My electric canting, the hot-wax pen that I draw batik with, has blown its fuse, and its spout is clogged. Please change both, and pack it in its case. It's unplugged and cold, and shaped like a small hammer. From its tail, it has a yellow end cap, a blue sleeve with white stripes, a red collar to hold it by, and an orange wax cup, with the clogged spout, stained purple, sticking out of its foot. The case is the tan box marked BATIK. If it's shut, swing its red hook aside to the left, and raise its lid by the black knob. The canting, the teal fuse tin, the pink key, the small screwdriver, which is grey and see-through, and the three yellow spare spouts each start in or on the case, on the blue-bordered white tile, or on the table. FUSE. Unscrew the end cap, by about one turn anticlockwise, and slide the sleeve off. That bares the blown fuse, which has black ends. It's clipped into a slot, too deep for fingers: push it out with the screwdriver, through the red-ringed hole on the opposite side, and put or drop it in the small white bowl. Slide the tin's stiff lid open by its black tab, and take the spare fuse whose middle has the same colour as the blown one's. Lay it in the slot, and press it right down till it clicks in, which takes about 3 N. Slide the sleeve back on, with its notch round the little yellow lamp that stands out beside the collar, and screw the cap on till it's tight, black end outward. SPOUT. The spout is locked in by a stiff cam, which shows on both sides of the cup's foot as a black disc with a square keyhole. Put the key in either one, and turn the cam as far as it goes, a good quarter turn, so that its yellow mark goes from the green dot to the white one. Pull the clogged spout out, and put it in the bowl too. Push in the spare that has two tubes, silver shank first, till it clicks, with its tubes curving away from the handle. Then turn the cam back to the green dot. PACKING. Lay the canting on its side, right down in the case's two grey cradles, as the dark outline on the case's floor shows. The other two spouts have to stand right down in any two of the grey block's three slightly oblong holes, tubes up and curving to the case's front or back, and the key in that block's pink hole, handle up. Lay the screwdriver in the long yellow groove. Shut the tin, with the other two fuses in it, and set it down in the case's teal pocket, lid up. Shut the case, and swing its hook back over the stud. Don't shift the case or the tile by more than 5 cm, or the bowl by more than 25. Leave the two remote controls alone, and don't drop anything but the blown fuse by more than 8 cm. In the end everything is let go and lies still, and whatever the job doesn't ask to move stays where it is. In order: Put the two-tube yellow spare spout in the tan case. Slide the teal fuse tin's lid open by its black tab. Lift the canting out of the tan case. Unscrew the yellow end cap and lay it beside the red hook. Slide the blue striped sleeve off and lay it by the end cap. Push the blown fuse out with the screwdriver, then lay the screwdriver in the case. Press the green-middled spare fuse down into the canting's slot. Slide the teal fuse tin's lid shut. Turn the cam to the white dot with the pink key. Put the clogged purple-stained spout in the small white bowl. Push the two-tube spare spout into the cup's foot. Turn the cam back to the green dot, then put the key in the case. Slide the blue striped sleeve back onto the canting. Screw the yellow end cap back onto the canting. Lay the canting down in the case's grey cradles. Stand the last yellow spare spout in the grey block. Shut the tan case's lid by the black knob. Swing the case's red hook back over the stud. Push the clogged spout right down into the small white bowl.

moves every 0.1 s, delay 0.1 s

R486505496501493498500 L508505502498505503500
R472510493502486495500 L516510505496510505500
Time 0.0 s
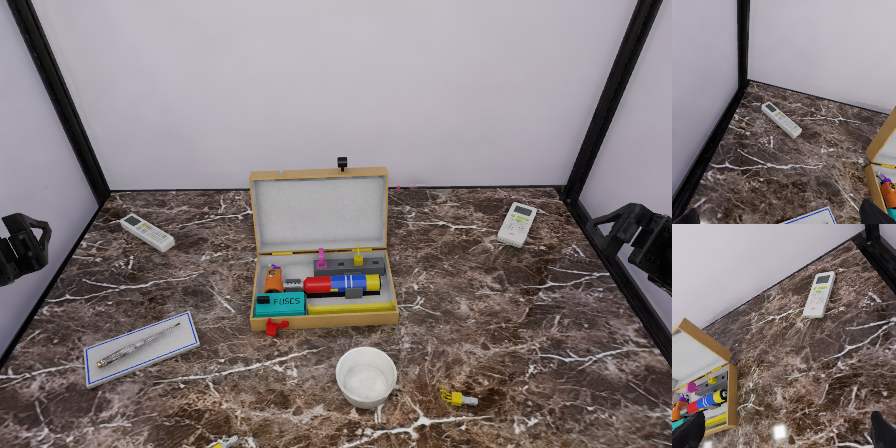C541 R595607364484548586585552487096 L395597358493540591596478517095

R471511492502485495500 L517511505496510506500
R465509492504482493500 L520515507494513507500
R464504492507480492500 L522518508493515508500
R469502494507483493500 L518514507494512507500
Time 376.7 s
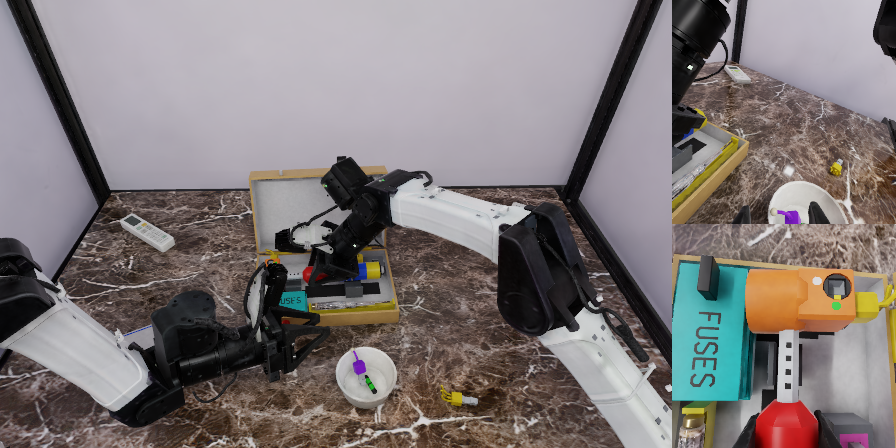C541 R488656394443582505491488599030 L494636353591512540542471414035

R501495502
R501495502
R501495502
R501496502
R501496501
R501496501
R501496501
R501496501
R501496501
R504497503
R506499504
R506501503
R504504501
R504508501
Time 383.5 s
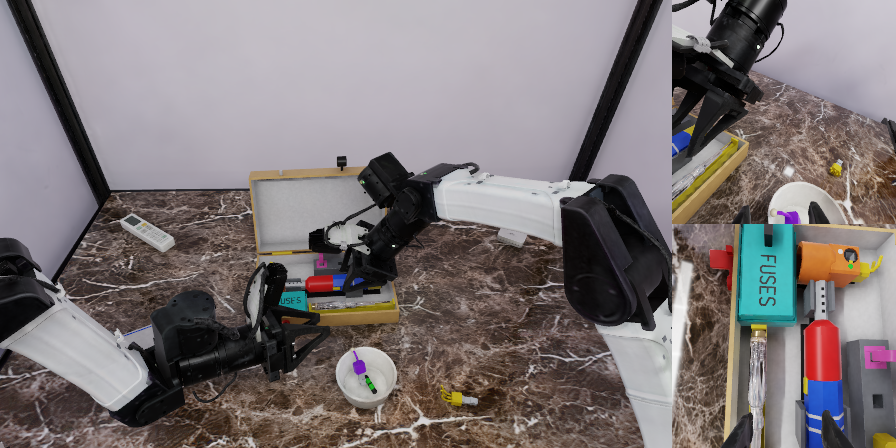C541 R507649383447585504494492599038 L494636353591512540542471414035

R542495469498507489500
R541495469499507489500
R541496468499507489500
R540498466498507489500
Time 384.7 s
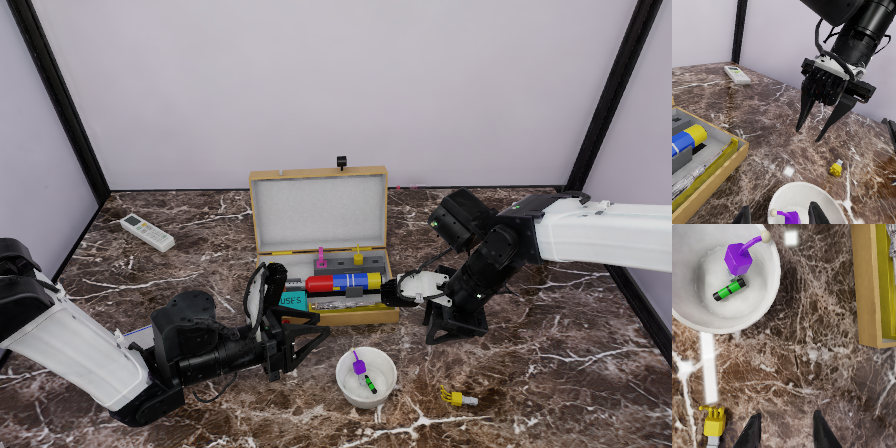C541 R538648353466594505506497600030 L494636353591512540542471414035

R537512465497506488500
R529511472497505489500
R524514476497504489500
R520516479497504490500
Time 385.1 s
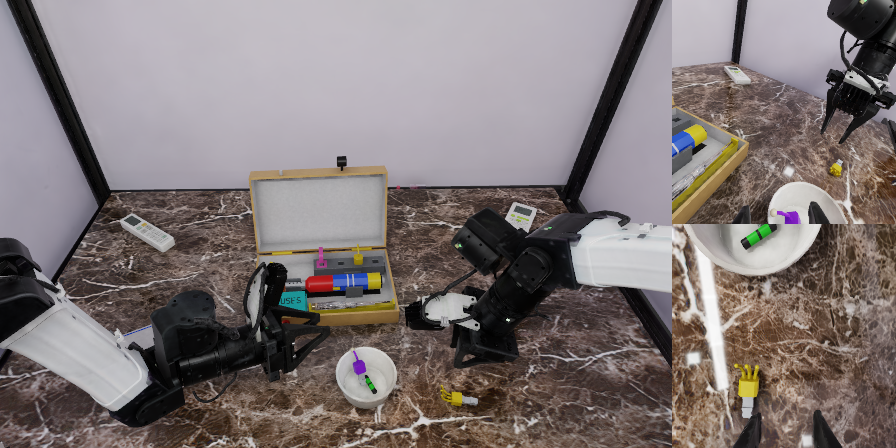C541 R546650346471596505510498599030 L494636353591512540542471414035

R520518480497504490500
R517515483498503491500
R514511487499503493500
R512509489500502493500
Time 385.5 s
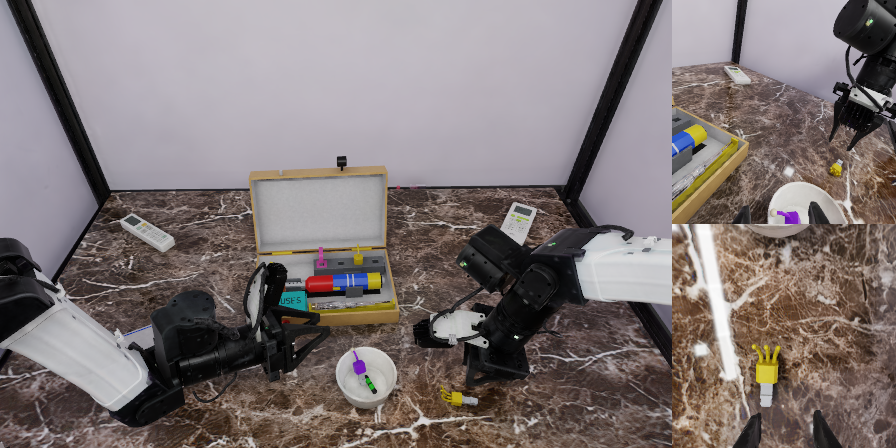C541 R550654341476597502512501599030 L494636353591512540542471414035

R511509490500502494500
R510509491501502494500
R510509491501502494500
R510508492501502494500
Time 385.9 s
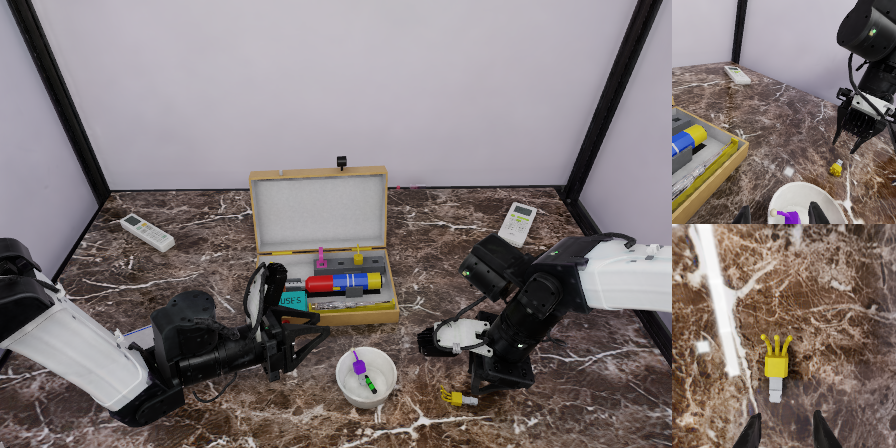C541 R551656339478597502513501599030 L494636353591512540542471414035

R508505494501502495500
R507504496501502495500
R506503496501501496500
R506503496500501495500
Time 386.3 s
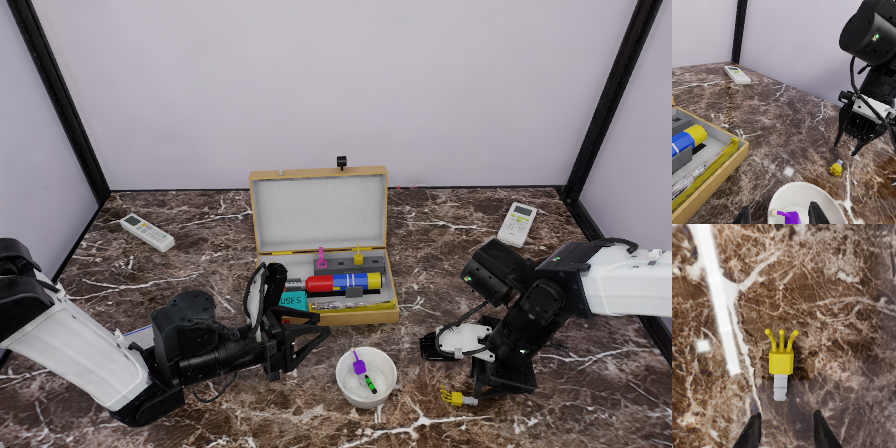C541 R552657338478598502514501599030 L494636353591512540542471414035

R506503496500501495500
R506503496500501495500
R506503496500501496500
R506503496500500497500
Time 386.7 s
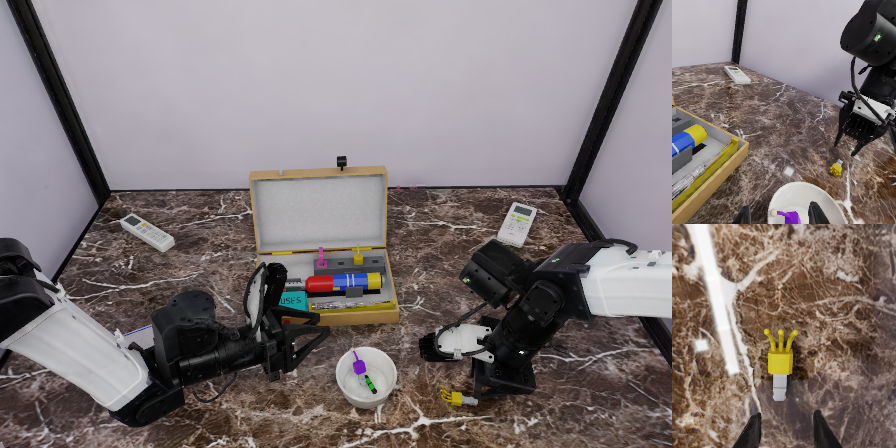C541 R552657338480598503514500599030 L494636353591512540542471414035

R505502496
R503501497
hold
hold
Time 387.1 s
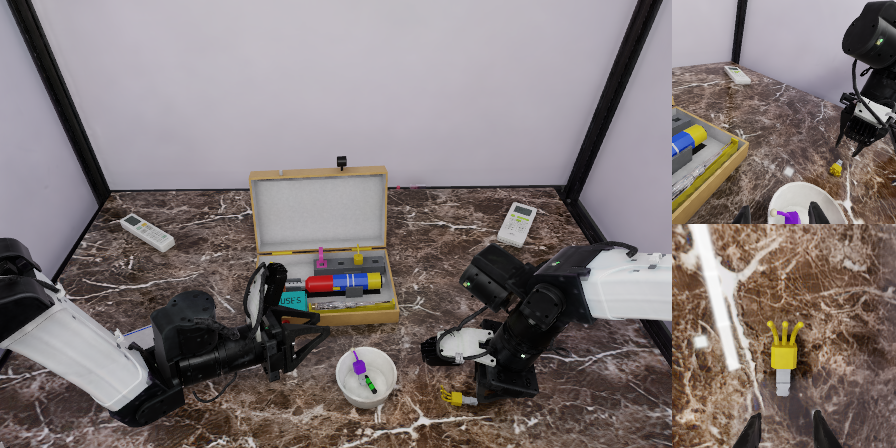C541 R553657337482598503514500599030 L494636353591512540542471414035

hold
R498504500499501499500
R496507500
R496512500499502499500
R496516501
R496518502
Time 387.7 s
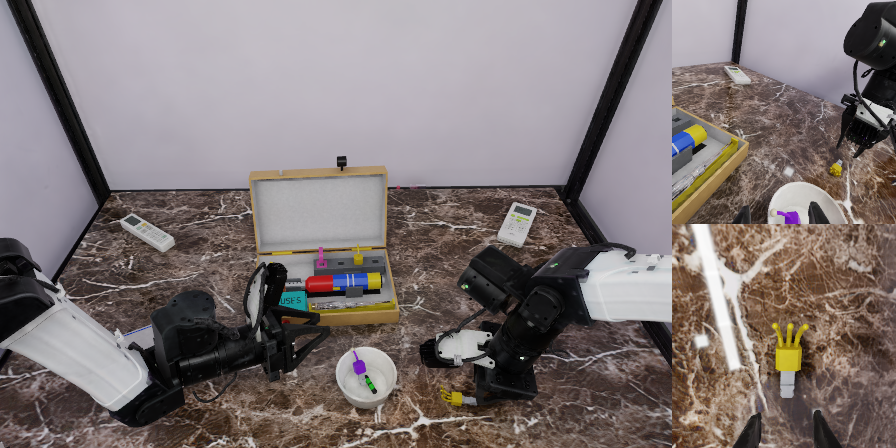C541 R553659336483598502515501599030 L494636353591512540542471414035

R495516504
R494514505
R493514506
R494514505
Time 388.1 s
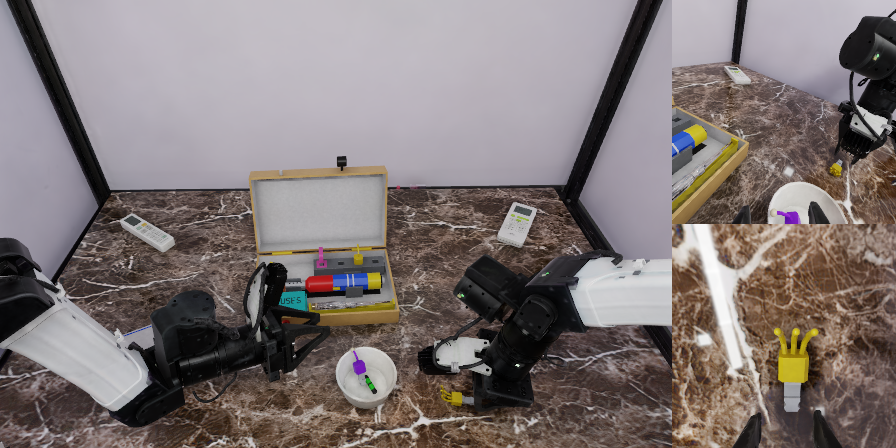C541 R553662336483599502516501599030 L494635353591512540542471414035

R494513505
R495510505
R496507505
R496506504
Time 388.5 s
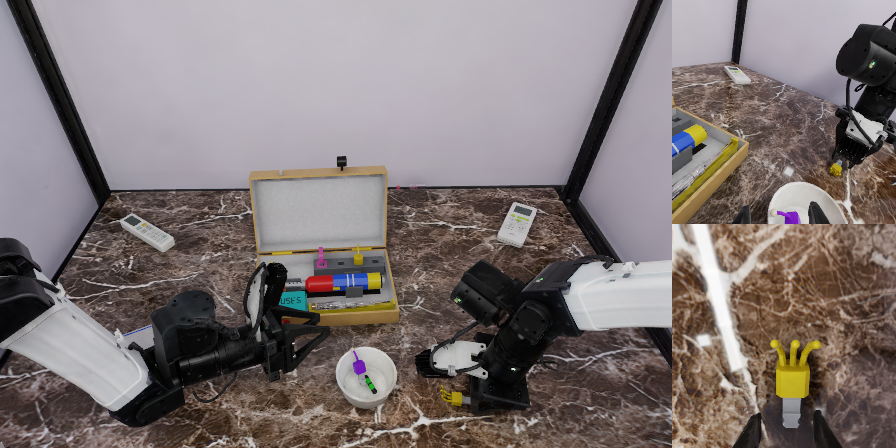C541 R552664337483599502516501599030 L494635353591512540542471414035

R497506503
R497506503
R497506503
R498505502
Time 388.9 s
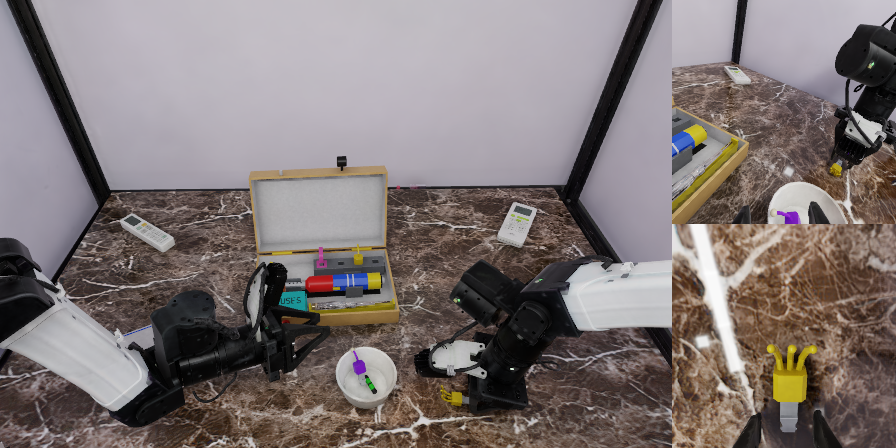C541 R552665337483599502516501599030 L494635353591512540542471414035

R498502502
hold
hold
R500500500500500500477
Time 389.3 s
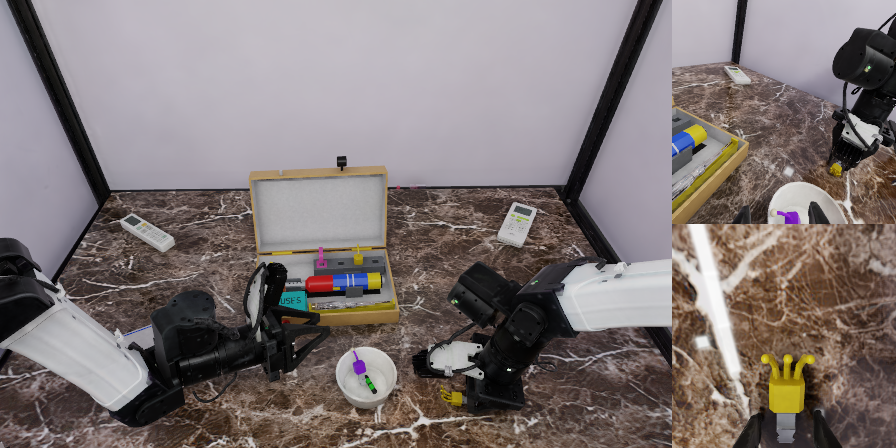C541 R551665337483598502516501599030 L494635353591512540542471414035

R500500500500500500477
R500500500500500500487
hold
hold
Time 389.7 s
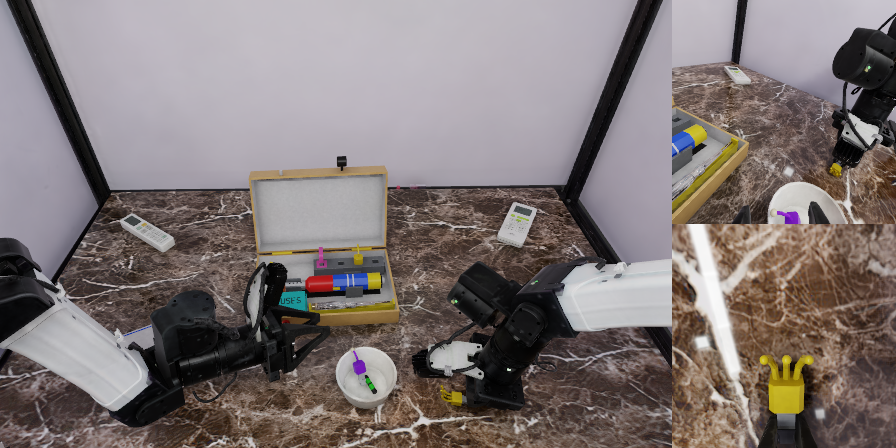C541 R551665337483598502516501599009 L494635353591512540542471414035

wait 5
R500490500
R500480500
R497472503497497506500
R491463508495495513500
R483464513493492520500
R477469515491489524500
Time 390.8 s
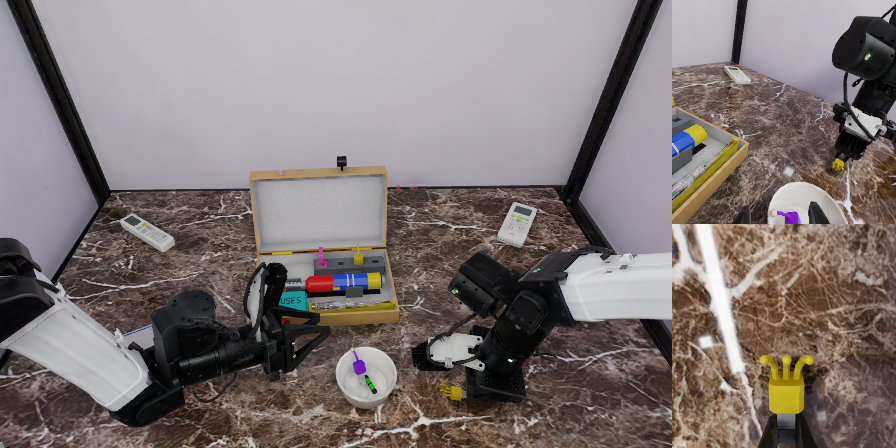C541 R550660340477597499515504599009 L494635353591512540542471414035

R471476514490486527500 L505503501
R467483513488484527500 L510506502
R466487513488484528500 L514509504
R464485514489485529500 L517513505
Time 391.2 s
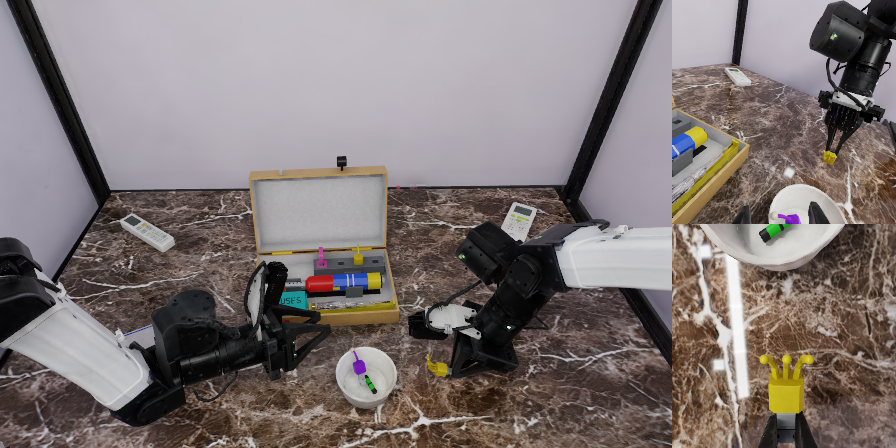C541 R543657346458590487504516599009 L495635354591511541542471414035

R464483515489485531500 L517516505
R464481516490486532500 L517516505500501500500
R464481517490486532500 L517514506
R466480516489486532500 L517514506
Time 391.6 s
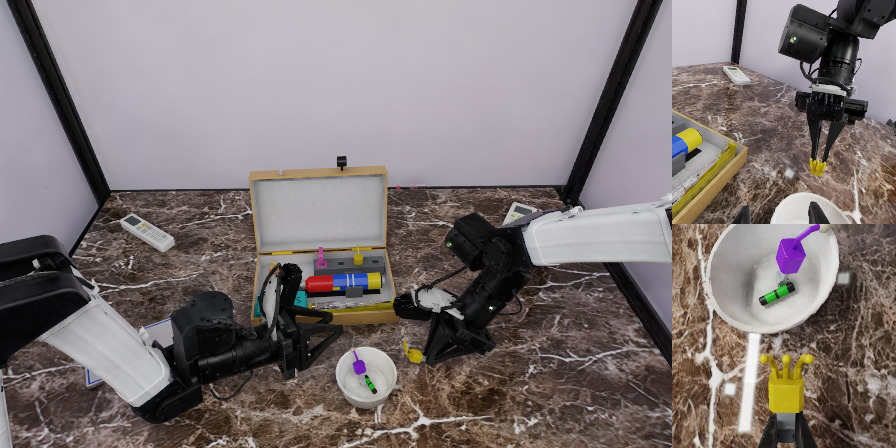C541 R533657352441576473488525596009 L500639356591511541542471414035

R468479514489487531500 L517513504
R473478512490489528500 L515511503
R480478508490491525500 L513510502
R487477503492494519500 L509510501
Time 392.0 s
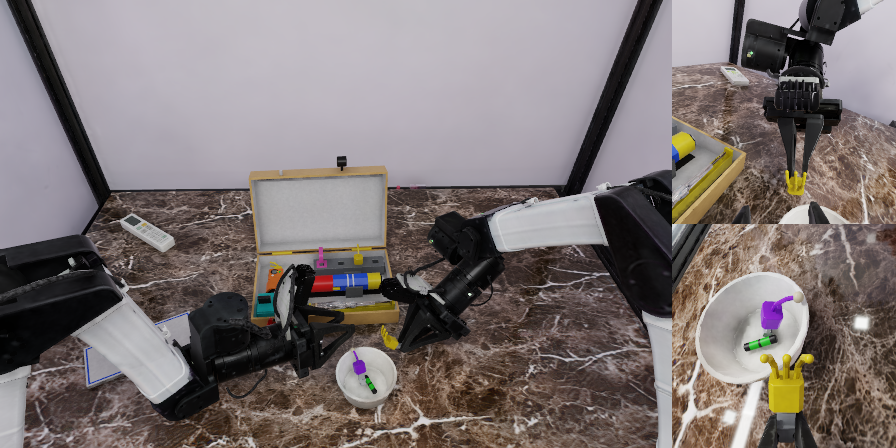C541 R525657357431560460471528591009 L504641358591510540542472414035

R490477503493496517500 L508509501
R492479502493497515500 L508509501
R492479505493497515500 L508510501
R492482506493498515500 L508511501
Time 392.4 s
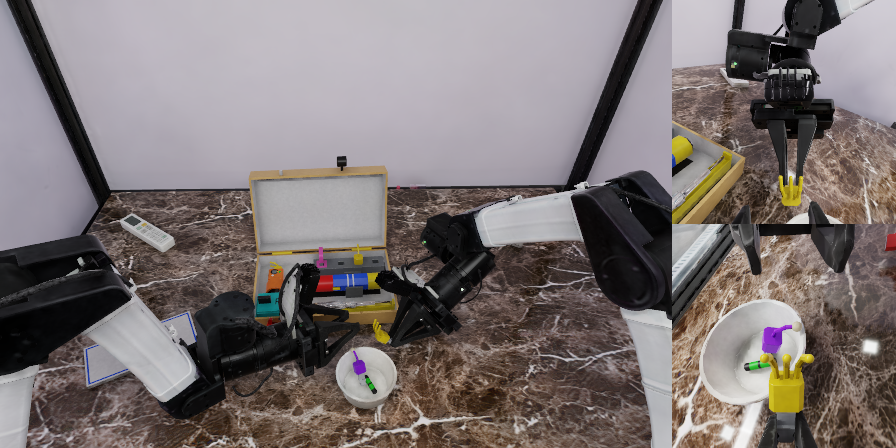C541 R521655358428552454464528589009 L505640359591510541541472414035

R493482505493498514500 L508512500
R494481505493498513500 L508511500
R495481506494499513500 L507511499
R497481504494500511500 L506511499
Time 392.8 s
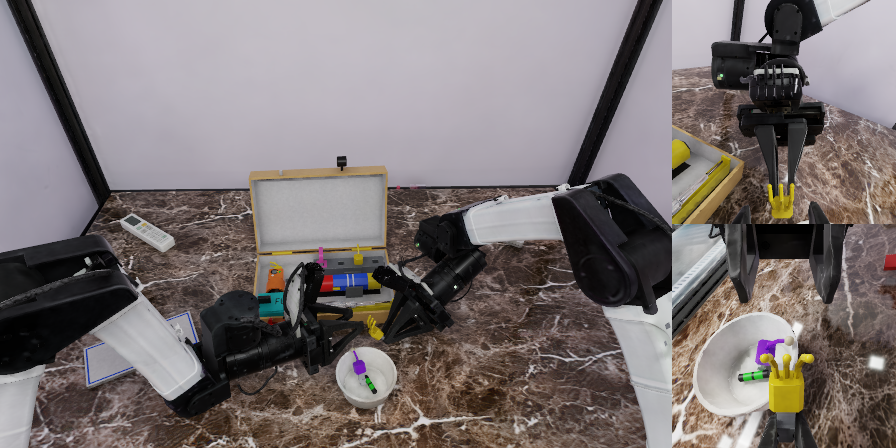C541 R519655360426545450459528587009 L507641359591509540541472413035

R500482502494501509500 L504512499
R501483502495502507500 L504512498
R500483504496502507500 L503512498
R501484504496502506500 L504512498
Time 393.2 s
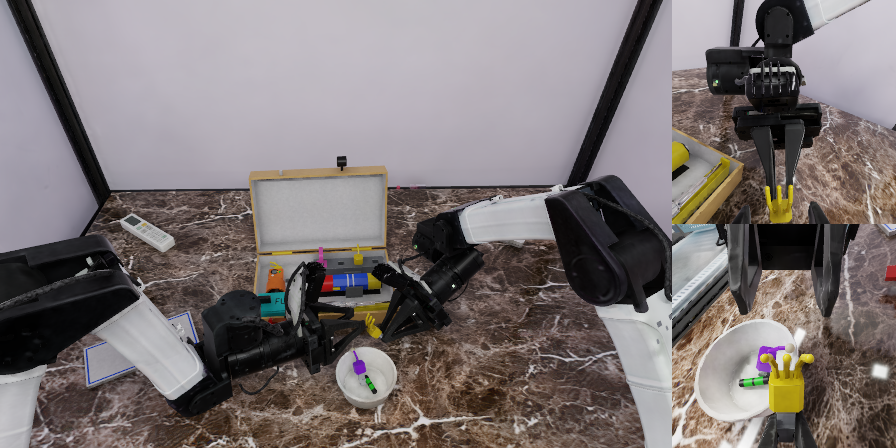C541 R519655359426543448457529586009 L507641359591509541541472413035

R501485504496502506500 L503511498
R501487504497502505500 L502506499
R500491501497502504500
R499495499498501502500
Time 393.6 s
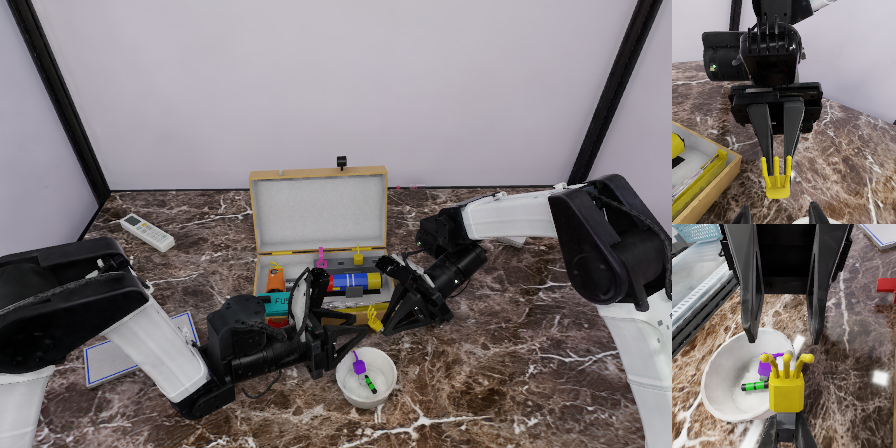C541 R519651361423538449457529586009 L508643359591511540541472414035

R499498499
hold
hold
hold
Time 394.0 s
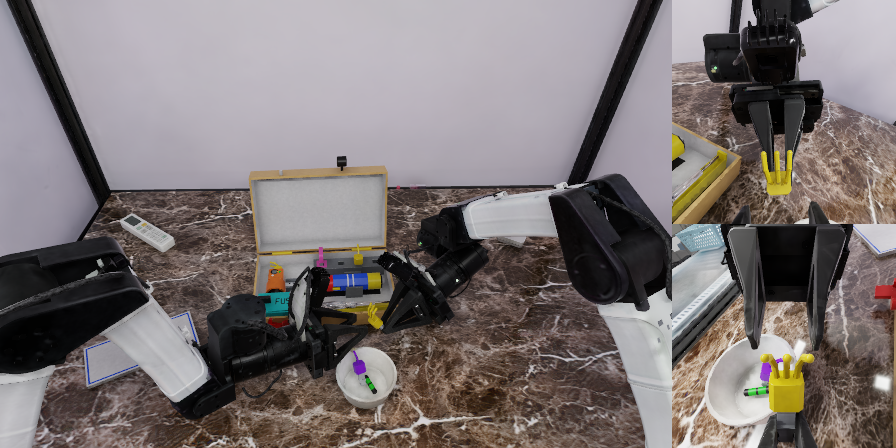C541 R519651361422537449457529586009 L508643359591511540541472414035

hold
hold
hold
hold
hold
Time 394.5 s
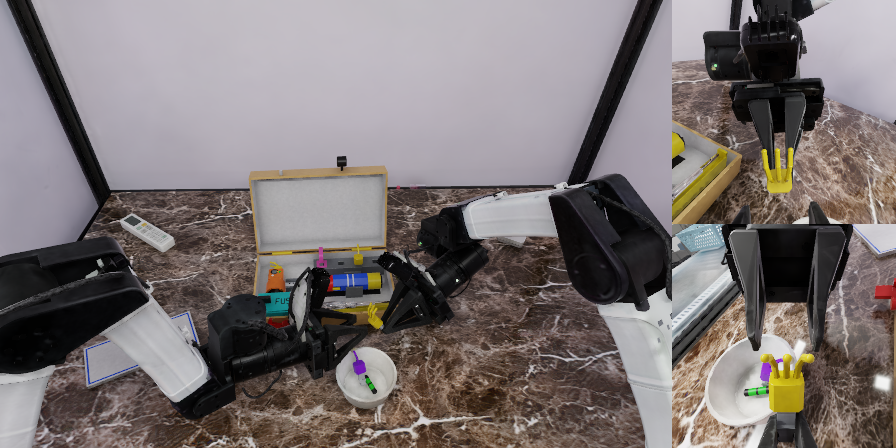C541 R519651361422537449457529586009 L508644359591512540542471414035

hold
L503499502500499499500
L506499504499498498500
L510499506
L512503505
L510508504
L509510504
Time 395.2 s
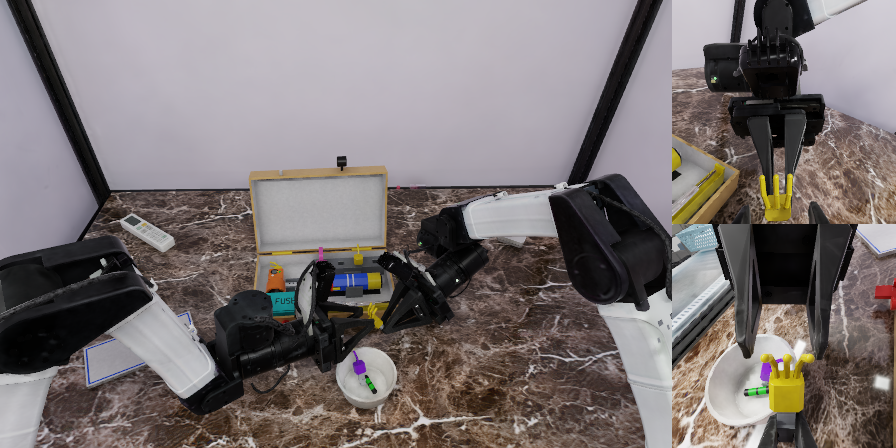C541 R519651361422537449457529586009 L511641361591508541542470414035

L508510503
L508509503
L508509503
L506509501
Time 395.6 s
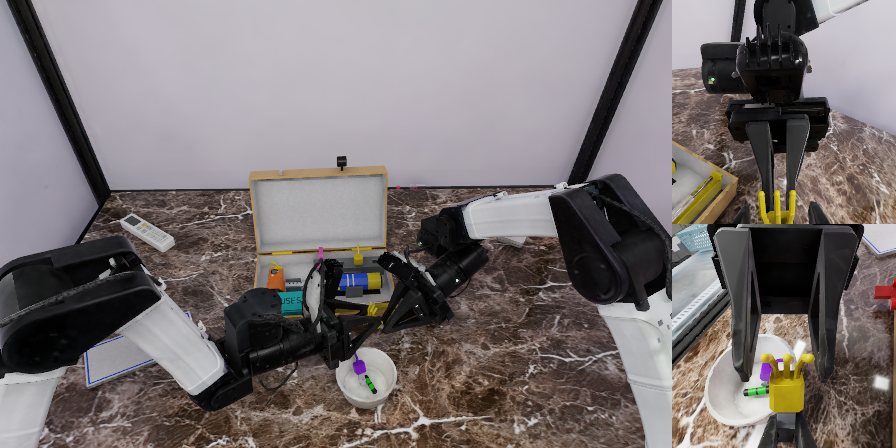C541 R519651361422537449457529586009 L514642362591509542542470414035

L503510500
L501509499
L501509499
L501508499
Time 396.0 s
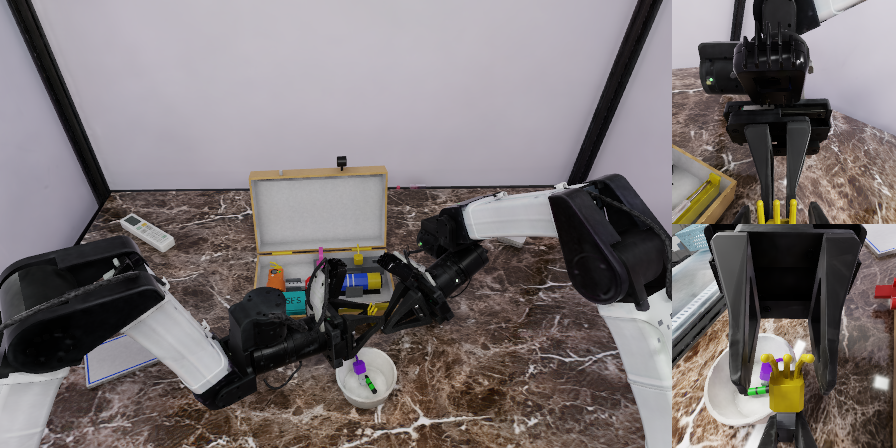C541 R519651361422537449457529586009 L515642362590509542542470414035

L501508499
L500507499
L500504500
hold
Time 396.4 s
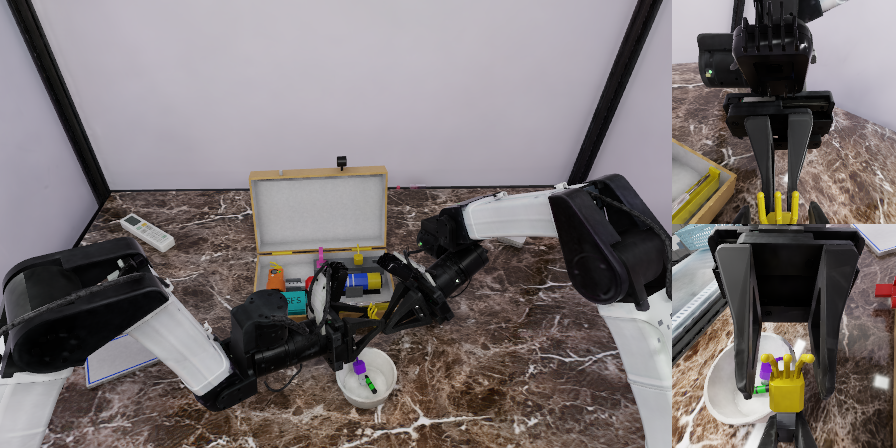C541 R519651361422537449457529586009 L515644362590511541543470415035

hold
L500499500500500499475
L500499500500500499475
L500499500500500499484
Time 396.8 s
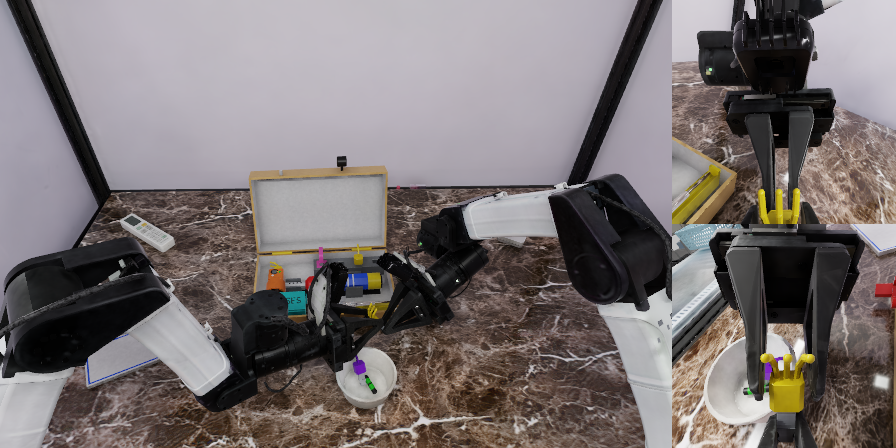C541 R519651361423537449458529586009 L515645362590511541543470415016

L500499500500500500494
L500498500500500499494
L500498500500500499494
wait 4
R500499500500500501518
R500499500500500501518
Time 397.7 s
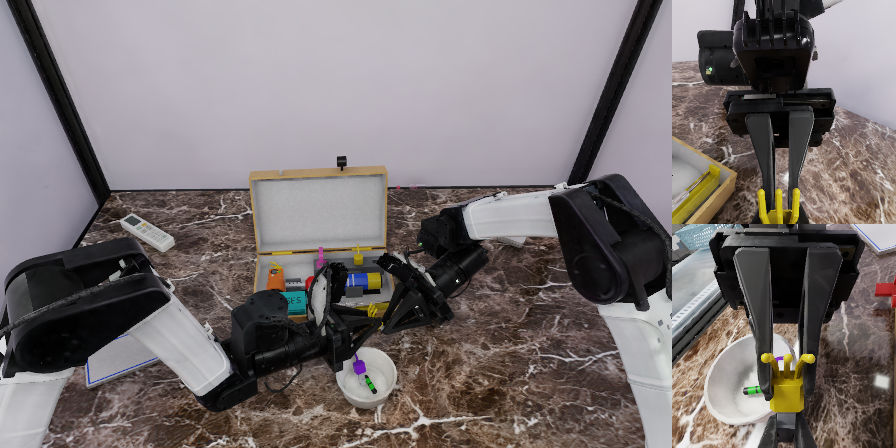C541 R519651361423537449458529586013 L515645362590511541543469415016

R500499500500500501514
hold
hold
hold
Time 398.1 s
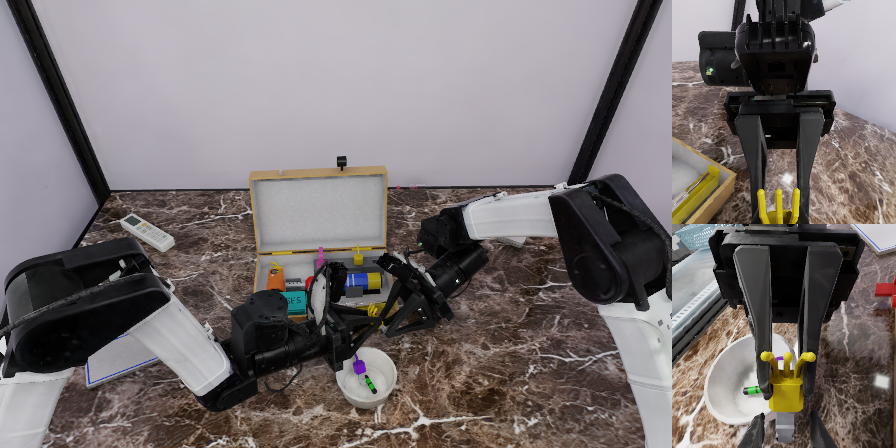C541 R519651361423537449458529586026 L515644362590510541542469415016

R509495506
R519490512
R528487523503504500500
R533489532507509499500
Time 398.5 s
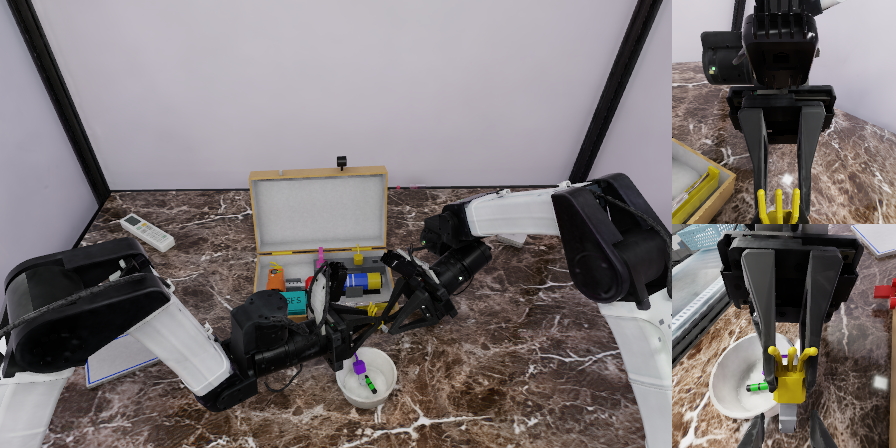C541 R522648364421537451458527587026 L515644362590510541542469415016

R526497522505508497500
R521499525508509497509
R517497532513510497509
R514496533513510497506
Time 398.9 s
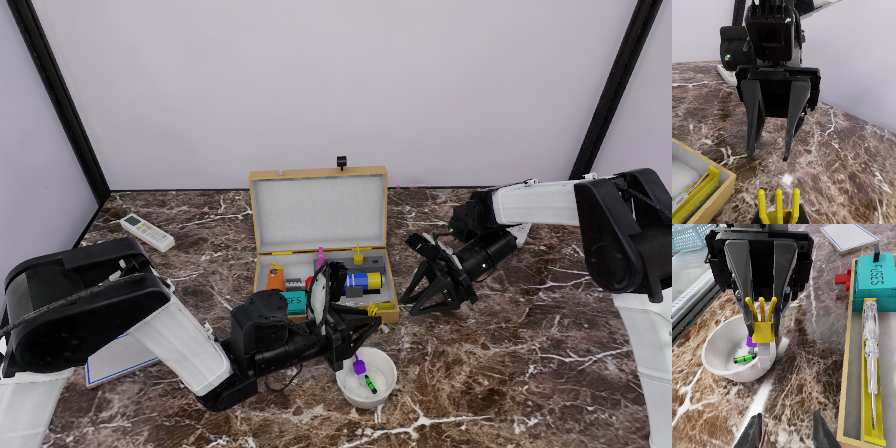C541 R530649371417540460467524591035 L515644362590510541542469415016

R516497541515512497508 L497501511499495504490
R517499547515514497508 L493500521497489507490
R515501542514513497505 L492500524496488508504
R515501544514514497500 L490497528495485509500
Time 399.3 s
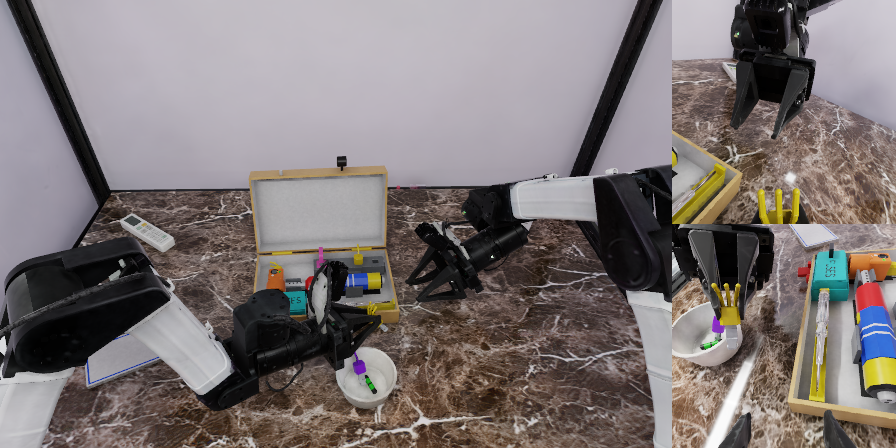C541 R535650382414545475478514597042 L514646365588515546548469418016

R516499547516515497500 L489491529495483509500
R514496544515513497500 L490487528495484507500
R511494534512510498500 L488485531494482508490
R506492523509506498500 L485488534492480510490
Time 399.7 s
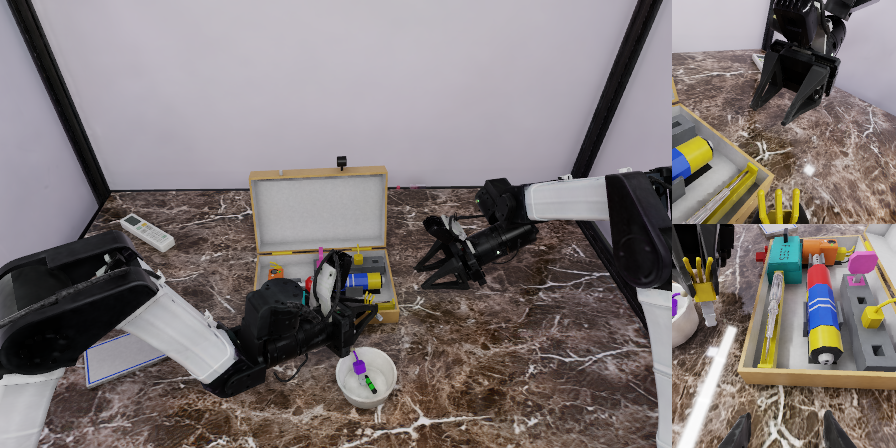C541 R539652391413548489490505599042 L514645371580523556560471426016

R502492514506503499500 L483489537491477512504
R501492509505502499500 L480489539490476512500
R501492508504502499500 L477490540490474513500
R501492508504502499500 L474493540489474513500
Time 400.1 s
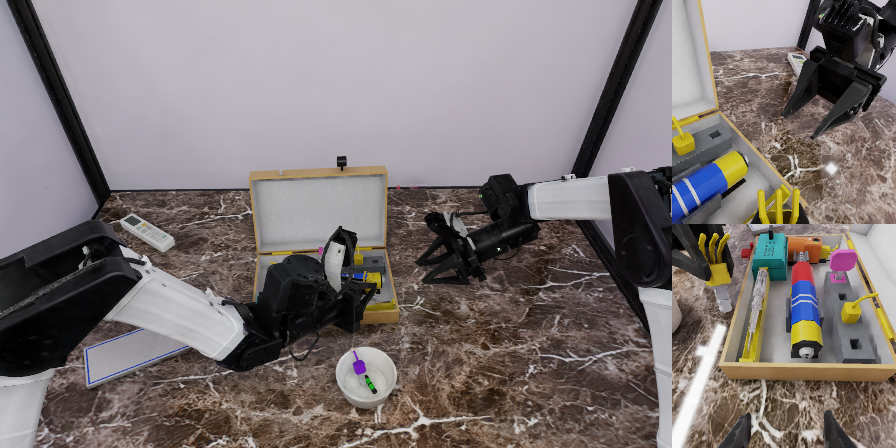C541 R539652393413549491491503600042 L513642381565533568576474440016

R501492507504502499500 L472494540488473514500
R501493505503501499500 L470497539488473515500
R501495503 L469504538487473516500
R501499501 L467515536486473517500
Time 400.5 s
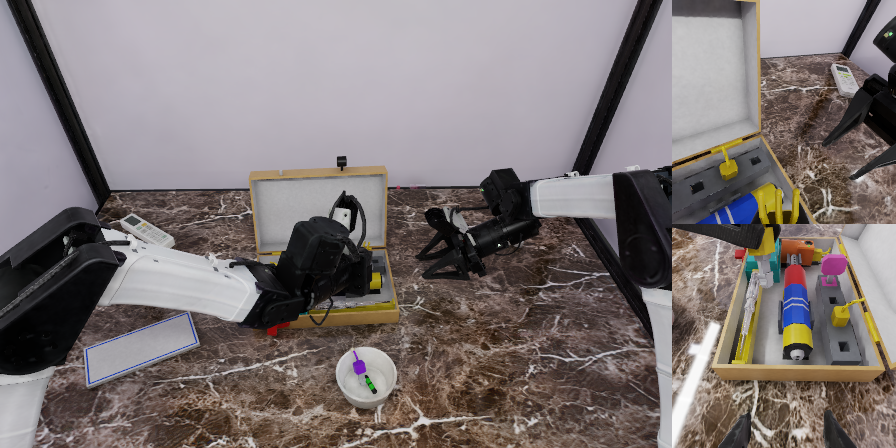C541 R539650394413550494493500600042 L512633392547541578588476460016

L465526534485473519500
L463530532484472520500
L464530528485473519500
L464529523487475518500
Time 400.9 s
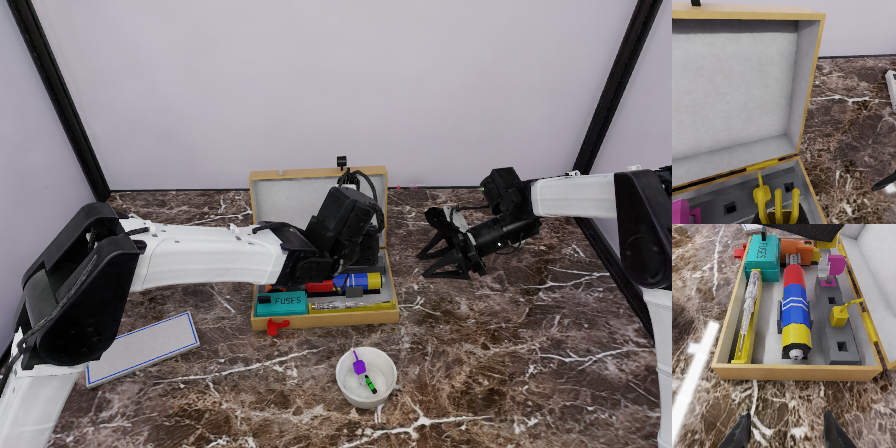C541 R539650394414550494493500600042 L510636404524553581597484482016

L464528516488479516500
L467529507490483514500
L470526502492487512500
L474522499494490509500
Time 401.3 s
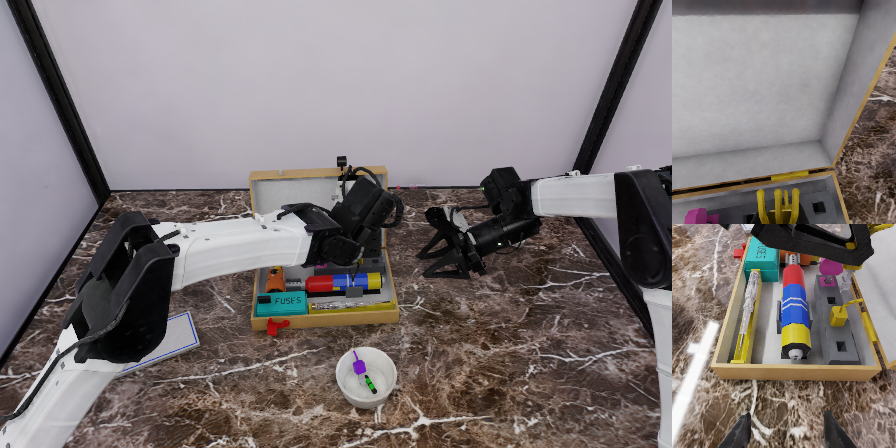C541 R539650395414550494493500600042 L507642408508560579600492496016

L479518500496491507500
L483514501497492506500
L485513501498492506500
L485513501498493506500
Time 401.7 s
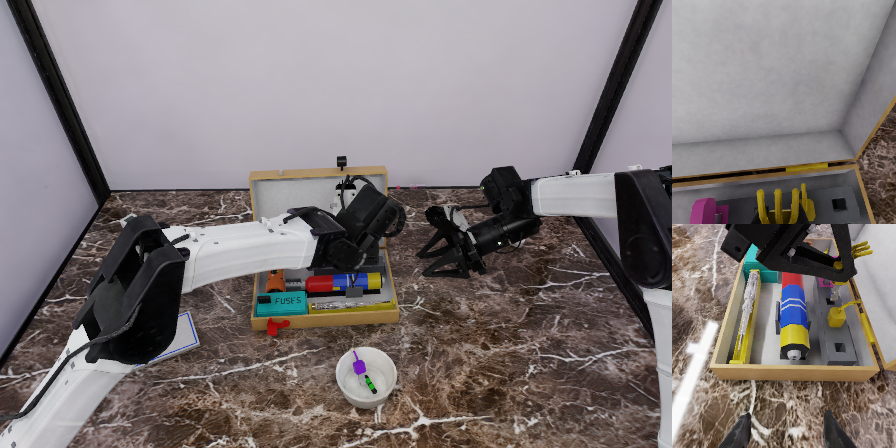C541 R539649395414550494493499600042 L505646408503562578600495500016

L485510499498494505500
L485507500498495505500
L486504500498495504500
L486503500499495504500
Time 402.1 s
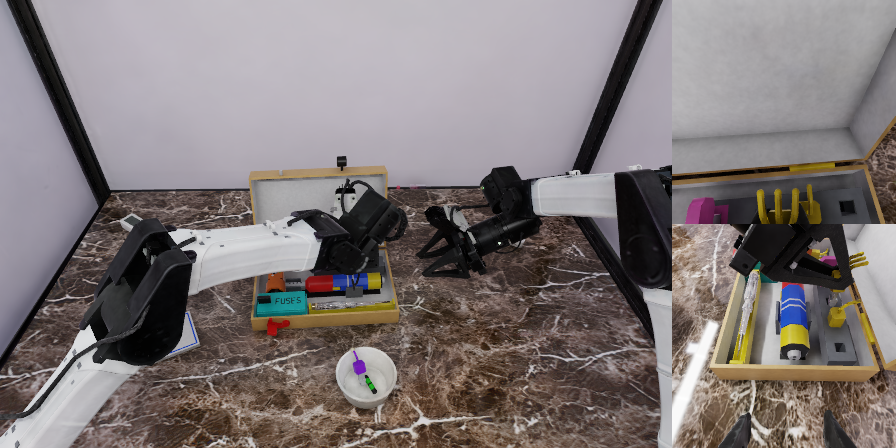C541 R539649395414550494493499600042 L505648408501563578600496502016

L487503499499495504500
L487504499499496505500
L488504499499496504500
L492503500499498503500
